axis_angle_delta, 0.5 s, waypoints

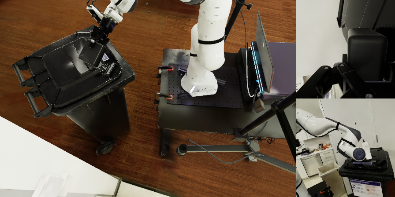R 555 -17 303, 43 82 -37, -15 -34 -93, 53. Camera 229 645 1049, 3 -46 -89, -100 -6 -1

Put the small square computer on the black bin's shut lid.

position: 11.7 4.2 2.2; rotation: -0.01 0.16 -0.99 14.2; gripper: 1.3
